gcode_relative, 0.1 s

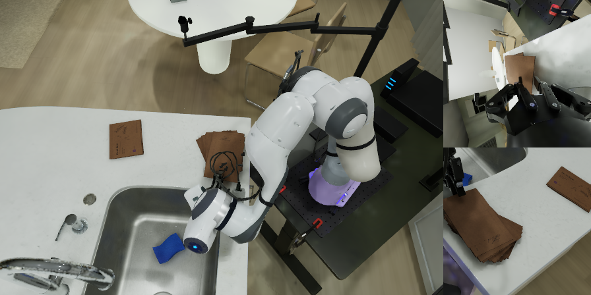R 370 -224 38, -66 -57 -48, 36 32 -88, 36. Camera 681 196 1039, -33 -44 -84, -81 59 1

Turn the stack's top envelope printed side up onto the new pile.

G91 G1 X0.3 Y0.2 Z0.6 A0.0 B0.0 C0.0 S33.7
